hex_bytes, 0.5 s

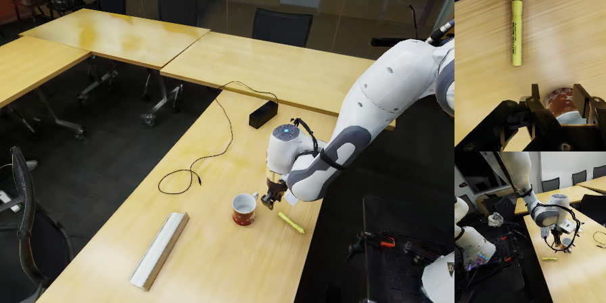R 153 828 580, 2 100 4, -71 4 -71, 43. Camera 976, -1 70 71, 100 2 0

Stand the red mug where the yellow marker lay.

58DA7A7F18648037E3858
